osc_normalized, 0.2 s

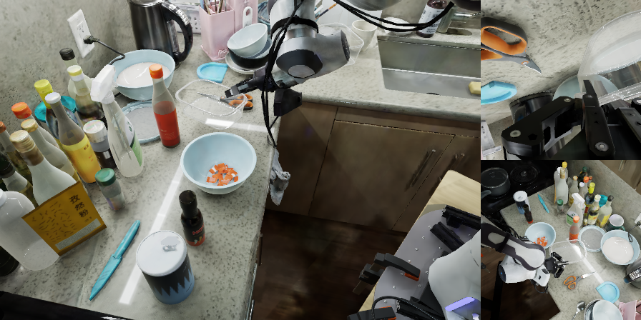R 705 -66 104, 76 28 -59, -10 94 32, 7. Camera 178 492 666, 44 -50 -74, -75 -66 0

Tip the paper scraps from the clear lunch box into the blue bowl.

[-0.010, 0.008, -0.120, -0.002, 0.007, -0.005, 0.99]
